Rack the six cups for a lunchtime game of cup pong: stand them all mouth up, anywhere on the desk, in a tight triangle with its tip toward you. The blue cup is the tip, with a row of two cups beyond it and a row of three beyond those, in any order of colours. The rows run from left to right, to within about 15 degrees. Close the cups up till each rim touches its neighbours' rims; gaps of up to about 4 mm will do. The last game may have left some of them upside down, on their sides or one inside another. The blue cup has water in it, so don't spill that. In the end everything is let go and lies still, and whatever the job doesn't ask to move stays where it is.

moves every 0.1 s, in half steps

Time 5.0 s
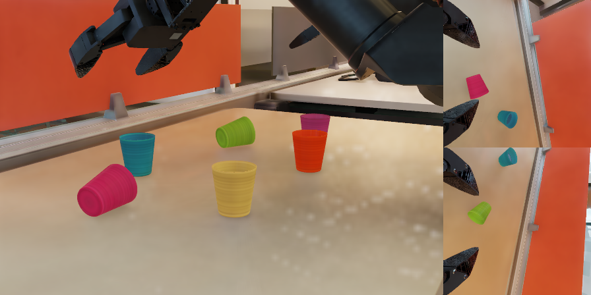C513 R539517591420556522526498597093e635511520 L454520448443558558573504568092e561510394

R494512501500494500500 L510506503500504500500
R489524505500488500500 L520512504500508500500
R483554510498476498500 L543528508498518496500
R474574515498464496500e530484561 L561542512496526496500e549470457
R466604523499452494500e524478597 L583558514494534495500
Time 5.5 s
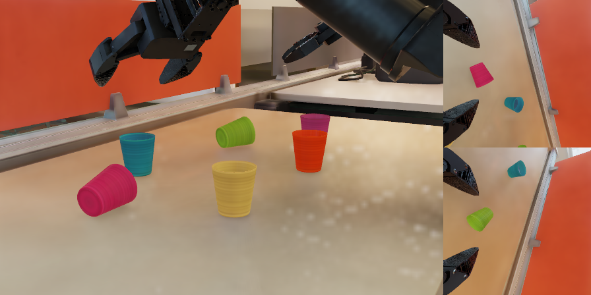C513 R533529592417556502501498600093e637509529 L464525452454559566584504555092e569506388

R459622528501442494500 L599570514493542493500
R453630523497442494500 L613578519493548491500
R451626523497444494500 L616580522493550493500e524434424
R458602518496454496500 L612578521493546493500e505440428
R464582516498466496500 L605576519491542493500
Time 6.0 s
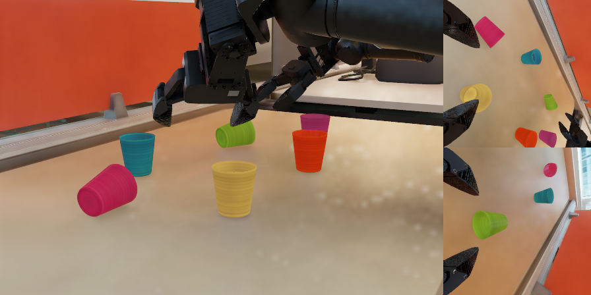C513 R522558596428559463454499589093e626504555 L491542458486564576599503515092e577493373

R473550509498480498500 L584560521495534493500
R483530506498490498500 L565548517497526494500
R492512503 L539534510498516496500
R498502502 L523522508498508498500
L510510503
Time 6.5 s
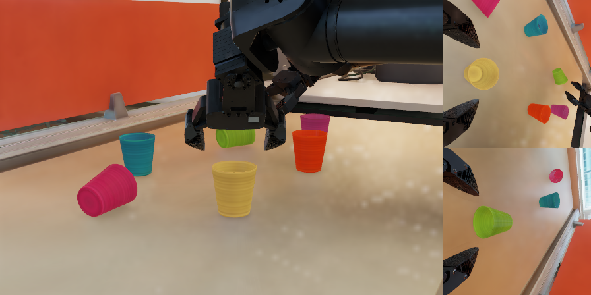C513 R519563597431559457447500585093e617502561 L503551462501566575600500499092e575490369

L504504502
hold
hold
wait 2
R492510497 L497510506
R486518495 L497518514
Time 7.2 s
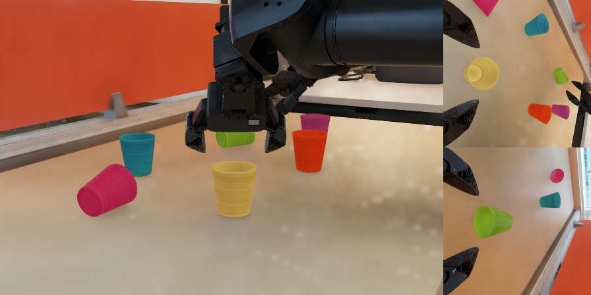C513 R518564597432559458447500585093e616502561 L503553463501566575600500498092e574491370

R479530488 L500530524
R472538481 L499538532
R474536481 L501536530
R477532486 L501530528
R483522490 L502520518500502500495
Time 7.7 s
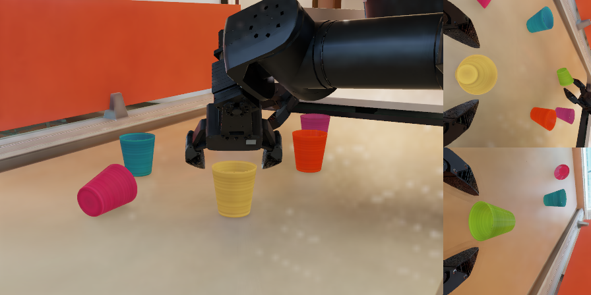C513 R513572594432559458447500585093e610503561 L503561469501566575600500498092e571495373

R489514491 L503512512500502500495
R494506495500500500473 L501506506500500500473
R498502498500500500473 L500500502500500500475
R498500500500500500478 L500492500500500500481
R498500500500500500490 L502486502500500500491
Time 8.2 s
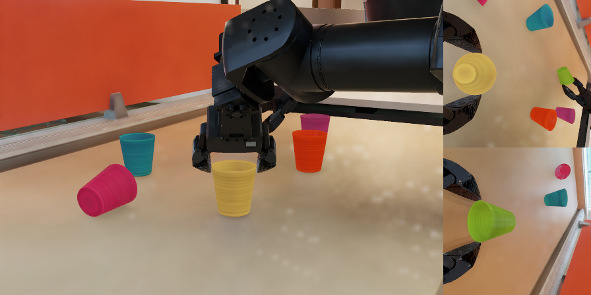C513 R512573593432560458447500585075e608503561 L503561470501566575600500498075e569496374

R498500500500500500491 L506480519502504500491
R500500498500500500491 L511478535500508500491
L516474564500514500490
L522472585502520500490
L529478608504524500490
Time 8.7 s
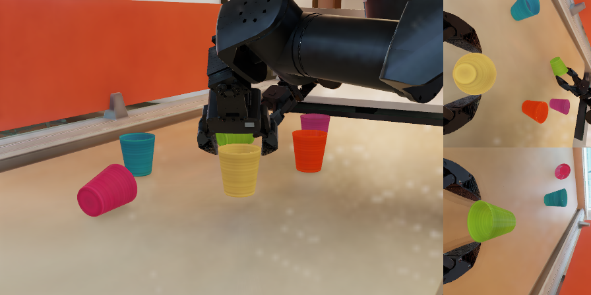C513 R512573593432560457447500585075e608503561 L507557484510567574599500487075e561501378

L534486624502526500490
L537490630502528500490
L537492632502530500490
L534498620502526500490
L529502608502522500490
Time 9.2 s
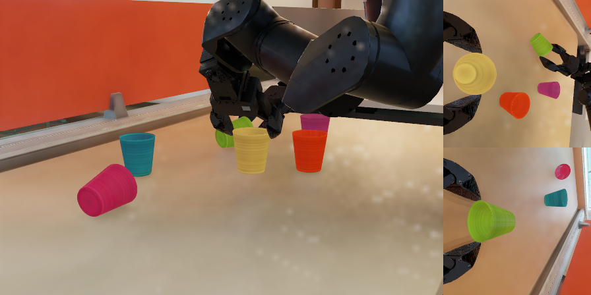C513 R512573593432560457447500585075e608503561 L514556512525566571594501467075e544511395

L524508579500518498490
L518508560500514498490
L509510533500508500490
L506508517
L503506506
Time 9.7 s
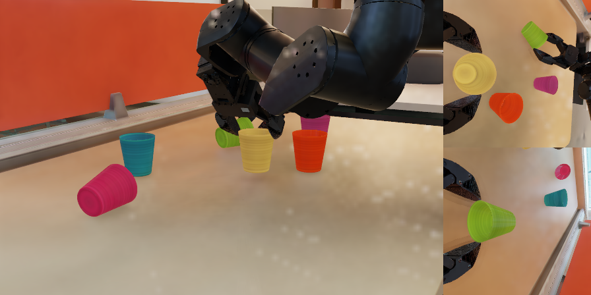C513 R512573593432560457447500585075e608503561 L518559524532567567590500457075e537513406

L502500504
L502498504
L502498504
L502498504
L500496502
L500498502
hold
L502504500
L500512498
L500516496
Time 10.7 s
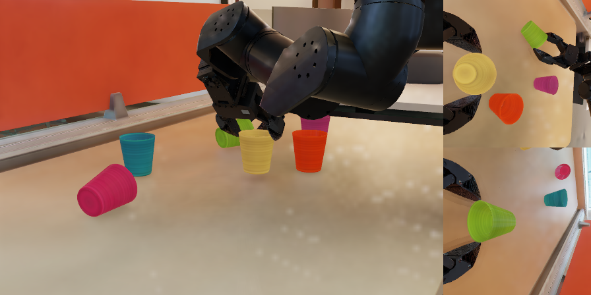C513 R512573593432560457447500585075e609503561 L518560525532566568590500457075e537513407

L502518496
L502516498
L500516498
L500508500500500500514e491496491
L500508498500498500505e489496491
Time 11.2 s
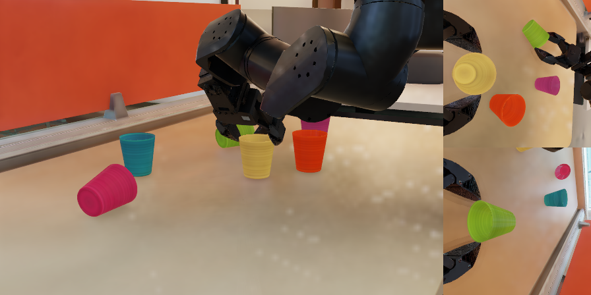C513 R512573593432560457447500585075e609503561 L518562525532566568591501458078e537513406

L501506494498500502508
L502502496
R500494500 L498492496
R500488498 L497486492
R497478490510492499490 L480480484494500503500
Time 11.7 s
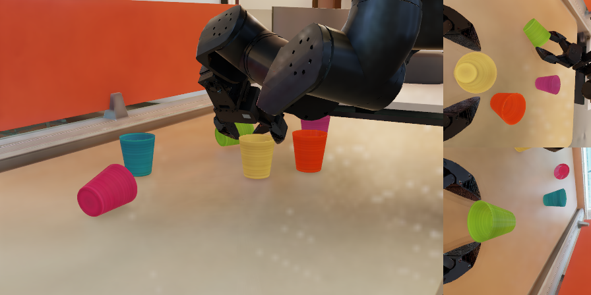C513 R512572593432560458447500585075e609503560 L518562524532566568590500457084e536513405

R498474482519484496490 L466478474487500507500
R495470467529474495490 L441474464476502516500
R494470455537466492490 L428476453466502519500
R492474443547458491490 L403482446459504524508
R491478435553452489490 L390494439451506527508
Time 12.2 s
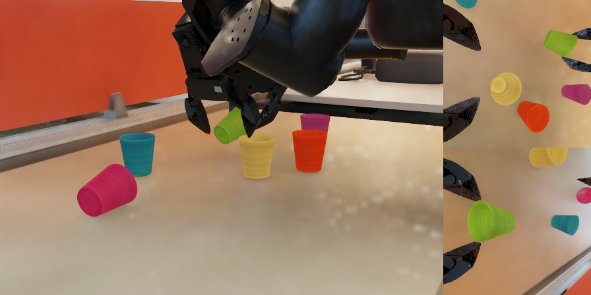C513 R510565583448578465425478563075e615503561 L499557511521588543590500456087e517506409

R491482427556448488490 L378500433447504531507
R489482427558448488490 L378502433444504533500
R485480428558448488490 L376506431442504532500
R483478428558448488490 L375506429443504530500
R483478430557448490490 L387506428447504529500e434422552
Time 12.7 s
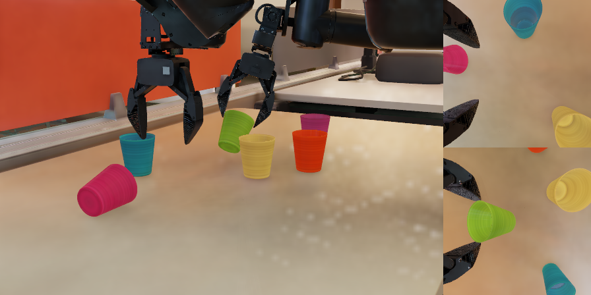C513 R507561566470595493405470507075e612501563 L469558493497600494588500452092e494489422

R483478428557448490490 L401508430453504527500e449430547
R485480428558448488490 L422506440462502522500
R481480426556448488490 L443508448468500515500
R485488432547454491490 L467510469481502510500
R488494438541460492490 L484508480491502505500e489478511
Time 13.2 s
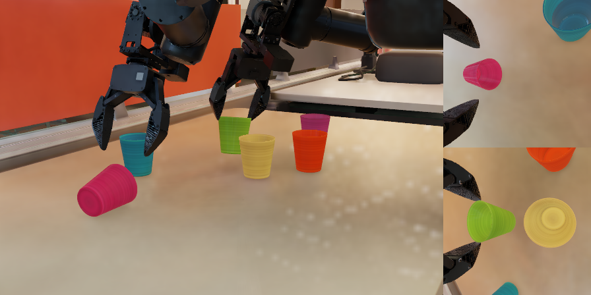C513 R504557550475592529411490455075e601502561 L454561480483593468587500451092e487480430

R495502453533470493490e462496494 L497504492e487474509
R496504463525478494490e468496497 L494496497
R500508482515488495490 L496500498
R501510488506494499490
R502506500 Le493486507
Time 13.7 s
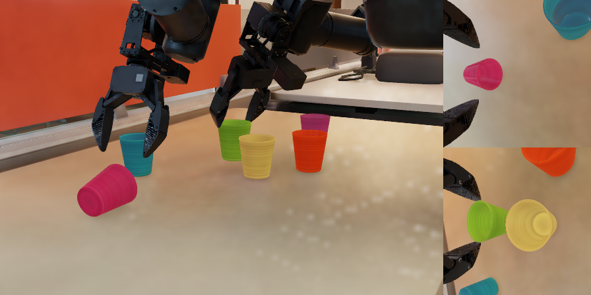C513 R503558543472588539418500443075e596502560 L453561480482593468587500451092e486477430

R502504500 Le493486507
L498496500
hold
hold
hold
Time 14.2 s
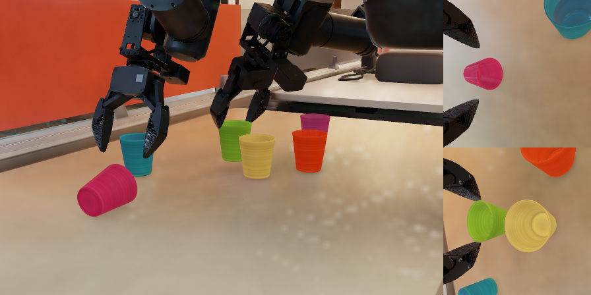C513 R504558543472588540418500443075e596502560 L453561480482593468587500450092e485476431

hold
hold
hold
hold
R505506494 L498512496
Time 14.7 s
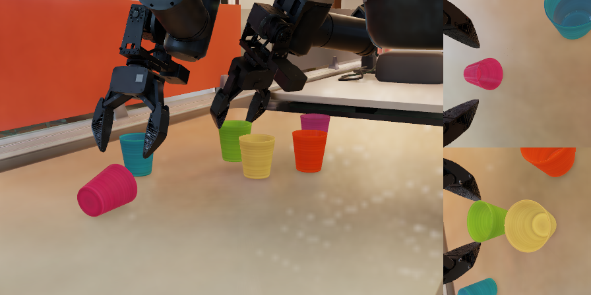C513 R504558543472588540418500443075e596502559 L453561480481593468587500450092e485476431

R507514491 L497524494500498502500
R511518487 L495540487
R509518489 L495550487
R505516492 L497548488e510514505
R502514496 L499542490e507510507
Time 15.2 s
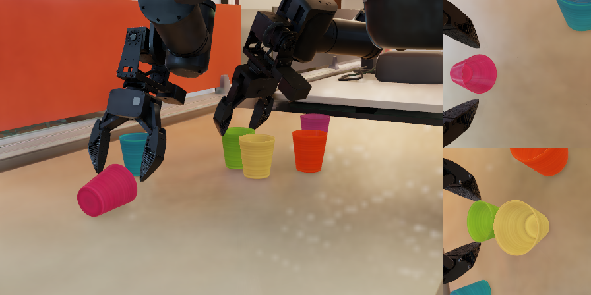C513 R505562542472587540418500443075e597503558 L451571477481593468587501451092e487480431

R500508496498502500514 L497524494498500500495
R500506496498500500505 L501518494498500498495
R502504496498500500508 L502508500500500500473
L502502500500500500475
R502492498 L502494502500500498482
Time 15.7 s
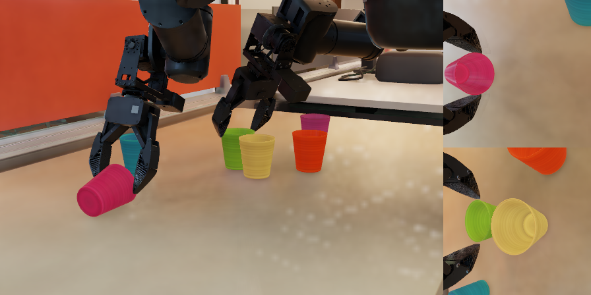C513 R505563541472588539418500443083e598503558 L451574476481593467588500452075e488481432

R502484498e493492511 L504486504502500498491
R506474497494506501500e501492514 L513476515511502493491
R512468499490510503500 L522472524517504488491
R524468496479522506500 L536466542528508477490
R537470496469530507500 L550462557537510470490
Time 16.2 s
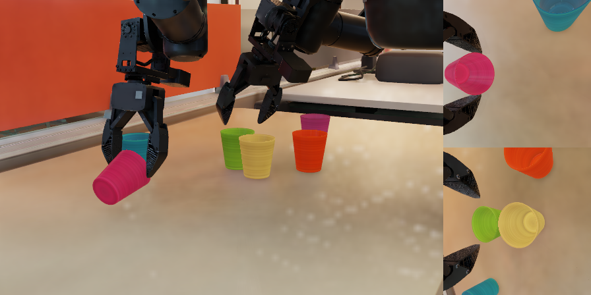C513 R510556539475592531412491454085e602502560 L458568483494598483585496447075e486479424

R549478495459538510508 L561462573548510463490
R555484497453546511508 L572466584557512455490
R563490494449550511507 L572466584559512454490
R563492494446552513500e602486502 L570466583559512454490
R565494497446552513500e608478501 L572470582557512454490
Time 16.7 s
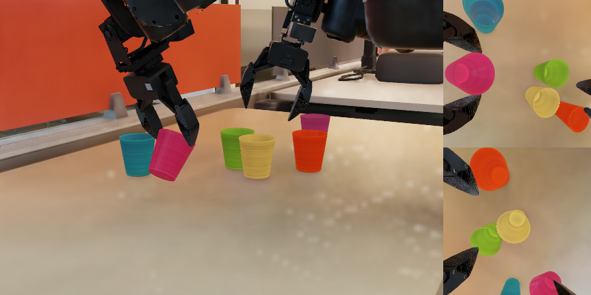C513 R523553537470595498405470505093e624502559 L479559506536588531574494432075e490484411

R566494499447552511500 L571476578555510453490
R567494497447552511500 L567488569550508459490
R566494501449552511500 L564500559544508464490
R568494503447554511500 L554510542531506471490e538546542
R568494503447554511500 L543514532520504478490e534538542
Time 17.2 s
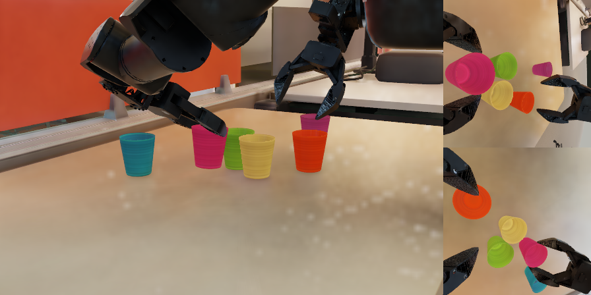C513 R538551535451582470424478561093e653495547 L496556522563555555566500425075e498494415

R562498504451550509500 L526512521511502489490
R558504506455546506500 L515512510505500494490
R544508506467538505500 L506506505
R532508505476528504500 L502504500
R518506500484516502500
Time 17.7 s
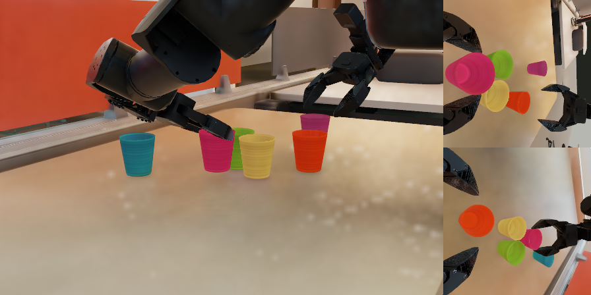C513 R548551534436567463449498586093e666490523 L499558524565550557566500425075e501497419

R510508503492510499500
R504504502
hold
hold
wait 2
R494510497 L506506503
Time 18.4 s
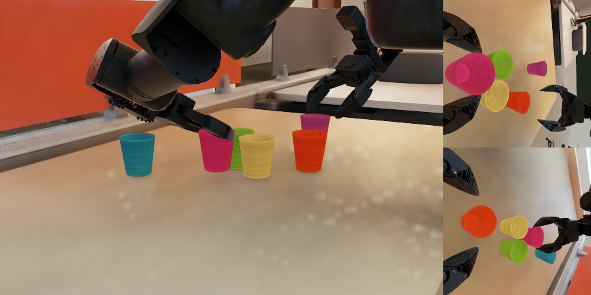C513 R549552534435566464452500588093e667490521 L499558524565550557566500425075e501497419

R488518495 L510512505
R479530488 L510516503
R473536485 L508520503500500502490
R475534485 L504518500
R477528488 L504516500
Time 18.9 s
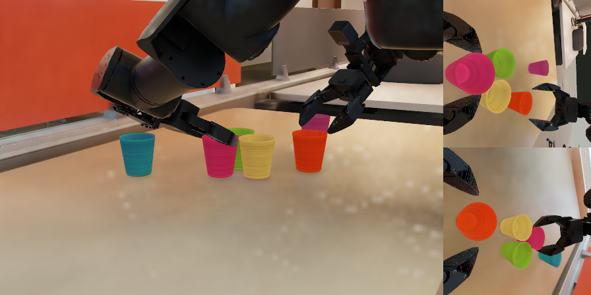C513 R545560532435567464452501588093e663494521 L500561525565550557566500425075e502498420

R485520490500500502495 L502510500498500502514
R489512493500500502495 L502506500498500500505
R494506497500500500473 L500504498500502500508
R496498500500498500476
R496490502500498500482 L496492500
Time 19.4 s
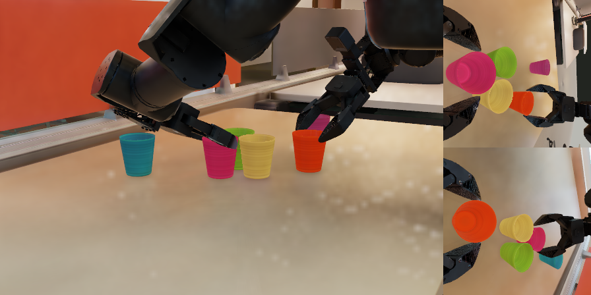C513 R543562531435566464452501588075e661496522 L501562525566550557565500424083e502498421

R494484501500500502491 L494484497498500502500
R477474510502500502491 L474476495493496505500
R462472518502500500491e475520530 L456470496489494511500
R439472522e458532540 L428462497482490518508
R432478521 L410458499475486524508
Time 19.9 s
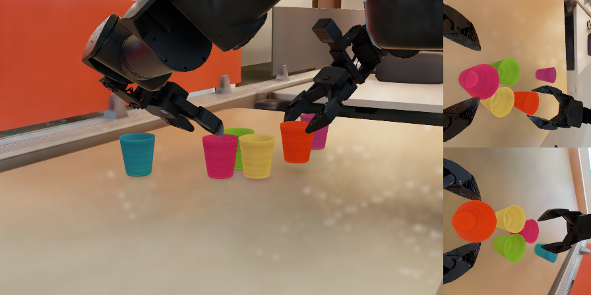C513 R535558535434567464453501588075e656499526 L490556523557562553570497429087e497493419

R434490519 L385460502469482531507
R440500518 L373466505464478537500
R461506510 L377470508464480535500e466456555
R478506502 L390476511465482531500e475460572
R490506499 L416486514474486523500
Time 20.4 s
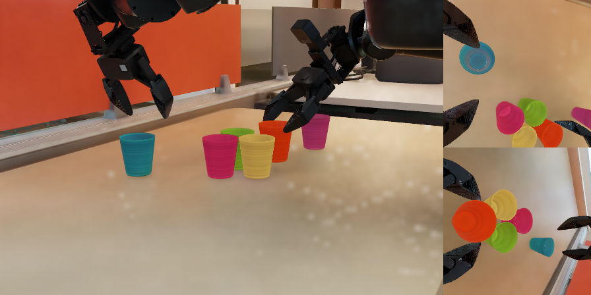C513 R525559538434566464452500588075e647505531 L460550524526589537583498444092e489482428

R494500499 L435490509480490520500
R496498500 L460500502487492511500
R496498500 L479502504493496505500
R496498500 L490506499
hold
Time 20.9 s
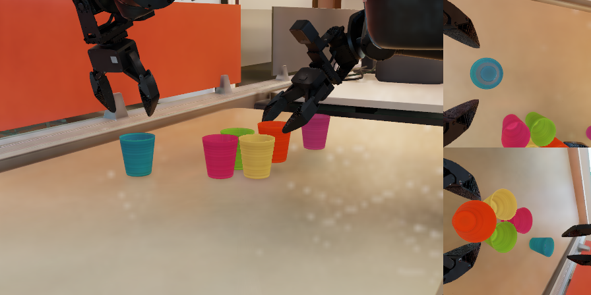C513 R525559538434566464452500588075e646505531 L453550525518594530586500448092e487478435

hold
hold
R498506498 L500512504
R496512496 L501524506
R497516494 L505540509
R496516496 L507554509
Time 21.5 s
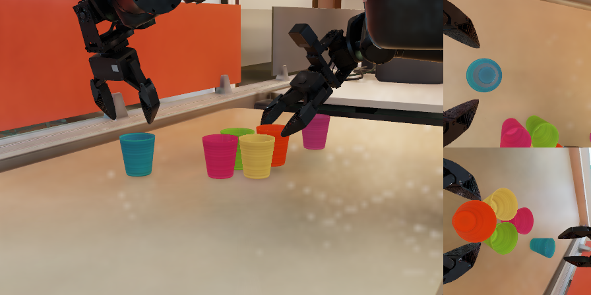C513 R524561537434566464452500588075e646505531 L452554526517594530586501449092e488479437

R498516498 L509552509
R500514500 L509544507
R500508500500500500514 L506530505498500500495
R502506500500500500505 L504520500498502500495
R502504500500500500508 L502508500500502500473
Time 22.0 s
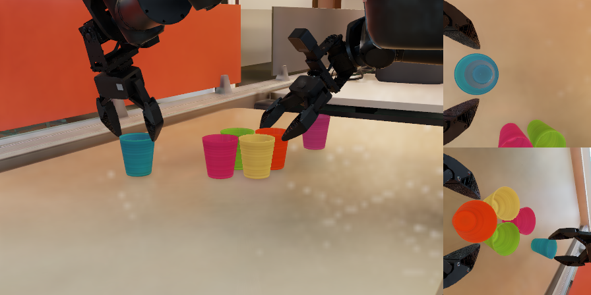C513 R523563537434566464452499588082e645506531 L454563528517594529585500448087e491481442

L500502500500500500475
R504494500 L500494500500500500482
R506486503 L502488498500500500491
R516474518502496498500 L510474499500506500491
R527470533502490496500 L515466495500508500491
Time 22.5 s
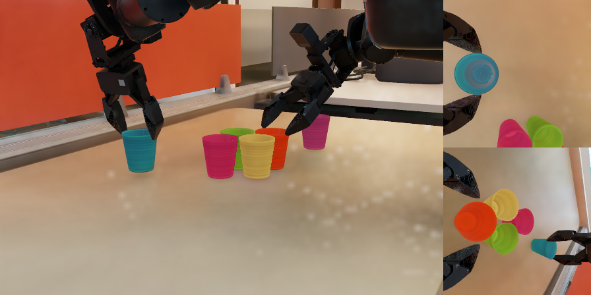C513 R525560537435566463451500587085e646505531 L455561528518594529585500447075e491481441

R542466559507486495508 L522452496500514500490
R550464577509482495508 L531444495500518500490
R562468601511476491507 L541432496502524502490
R573480616513472487500 L551424495502530502490
R572482626515470489500 L561424494500534502490
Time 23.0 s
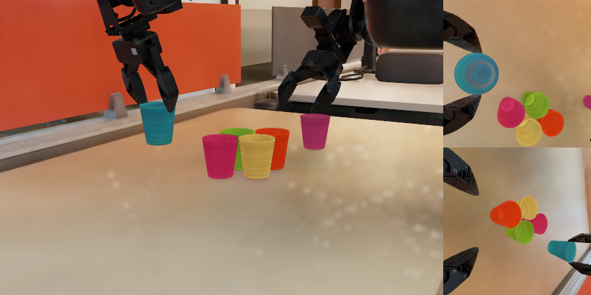C513 R541552559450574454431498573093e650496550 L467545527525594524571499430075e487478434

R574484624513470489500 L569428493500536502490
R569488618511474489500 L577438492502538502490
R563492609511476489500 L581448490502538500490
R550496583509480491500 L590462489500538500490
R536498566507486493500 L594470489500538500490
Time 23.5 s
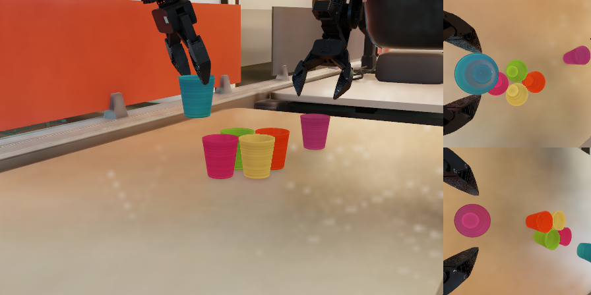C513 R556550583467581452417499556093e648486566 L486532525530594516547500412075e484475431

R520502536502492496500 L600480490500540500490e492482501
R510504519502496498500e499472526 L604488488500540500490e491480505
R505502507e504470522 L602494486500538502490
R508502503 L606498487500538502490
R504504498 L608500489500540500490
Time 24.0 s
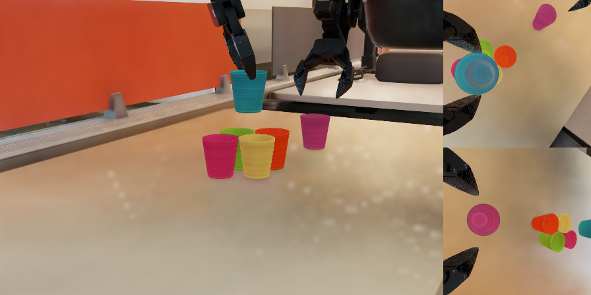C513 R559551588470582452415499552093e647481571 L516529521534594503511500401075e484473434

L606502489500540500490e501488532
L589516491500540500490e501484534
Re503484510 L577528490500540500490
Re503482512 L559546492500538500490
R506502499 L549558493500538500490
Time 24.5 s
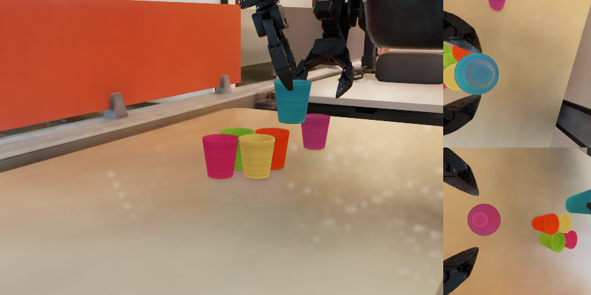C513 R559551588470583452414499552093e647479572 L536536519533594492475501403075e486473443

R502502496 L531572495498534500490e515504534
L520578498498530500490e514504536
L502576498498524502490
L496572500498522502490
L494558499498516500490
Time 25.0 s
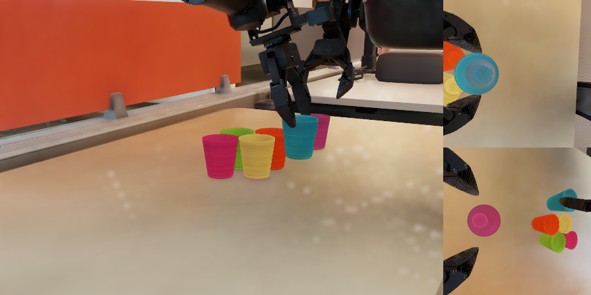C513 R559551588470582452415500552093e647478572 L539554519530594483452500412075e491475450

L496546502500510500490
Re499490508 L496530502
Re499488508 L498518500498502500490
L500508502
hold
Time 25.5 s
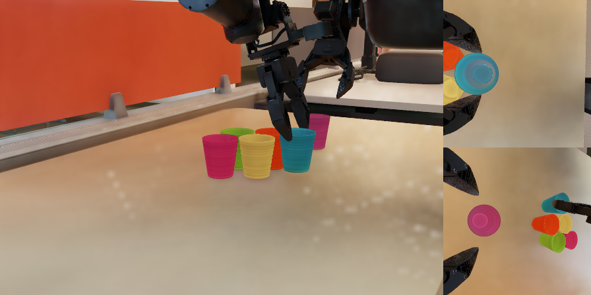C513 R559551588470583452414500552093e648477573 L538560520529594482449499414075e493477453

hold
hold
hold
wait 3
R498512496 L496506502
R497522492 L489512505
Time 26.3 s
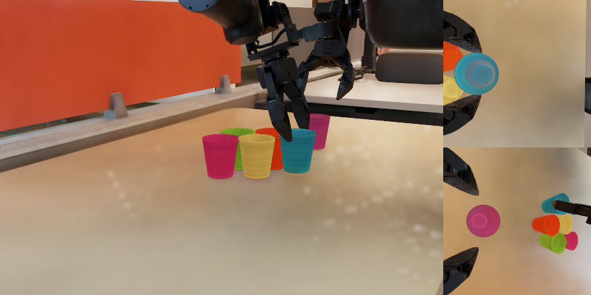C513 R559552587471583452414500551093e647478573 L538561520529594482448500414075e493477453

R493536485 L489514505
R488546481 L490514503
R488544481 L494514501
R489536485 L496514502
R493524491500500500495 L500510500500502500514
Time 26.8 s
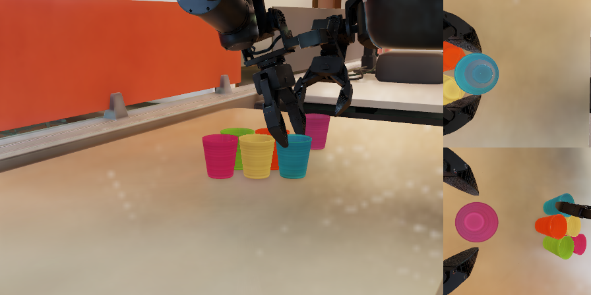C513 R557562583471583452414500551093e645482571 L536564521529594482448500414076e494478454

R495516493500500500495 L500506500500500500505
R494506499500502500473 L498504498500500500508
R498500502500502500476
R496490502500500500482 L496492500e501508492
R494484499500500500491 L496484502e499506492
